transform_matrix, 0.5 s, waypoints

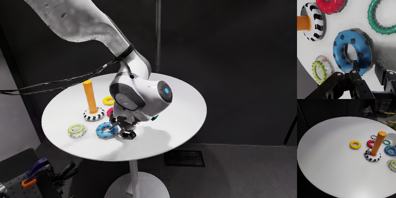R 465 25 36, -15 66 -74, 14 -72 -68, 33. Camera 170 -488 518, 60 62 -50, 71 -70 -1
matrix: 0.979 0.142 -0.148 0.465 0.205 -0.722 0.661 0.025 -0.013 -0.677 -0.735 0.036; gripper: 0.033

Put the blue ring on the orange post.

matrix: 0.981 0.142 -0.135 0.466 0.196 -0.709 0.677 0.042 0.000 -0.691 -0.723 0.020
